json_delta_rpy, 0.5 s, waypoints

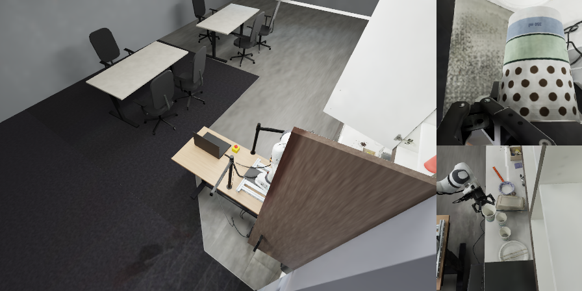R 476 108 355, 50 -70 -51, 81 59 -1, 81. Camera 152 -1082 1880, -37 50 -78, 81 59 0

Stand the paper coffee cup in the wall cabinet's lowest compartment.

{"arm": {"position": {"x": 23.9, "y": 43.2, "z": 161.3}, "rotation": {"roll": -0.3, "pitch": -1.0, "yaw": 23.8}, "grip": 0.91}}
